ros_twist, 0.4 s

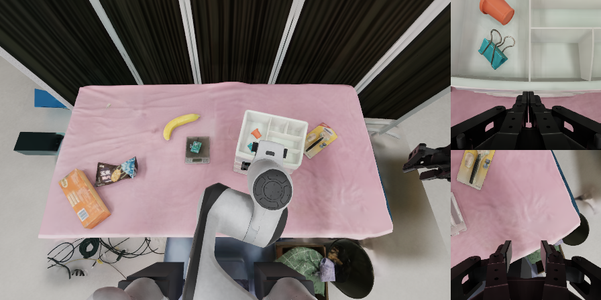R 364 -513 350, 0 1 -100, -47 -88 -1, 35. L 424 -148 181, 40 -10 -91, -23 -97 1, 1. Camera 229 -31 839, 36 0 -93, 0 -100 0

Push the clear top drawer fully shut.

right_twist: {linear: {x: 0.000, y: 0.000, z: 0.000}, angular: {x: 0.00, y: 0.00, z: 0.00}}
right_gripper: {position: 0.035}
left_twist: {linear: {x: 0.002, y: 0.000, z: -0.001}, angular: {x: 0.00, y: 0.00, z: 0.00}}
left_gripper: {position: 0.000}
